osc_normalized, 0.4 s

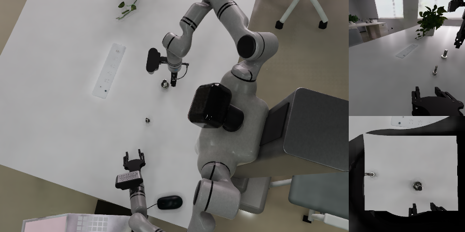R 246 -214 112, 0 0 -100, 18 -98 0, 44. L 310 162 94, 42 -72 -54, -86 -50 0, 47. Camera 107 224 1288, 7 -23 -97, -95 -31 0

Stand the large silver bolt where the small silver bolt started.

done
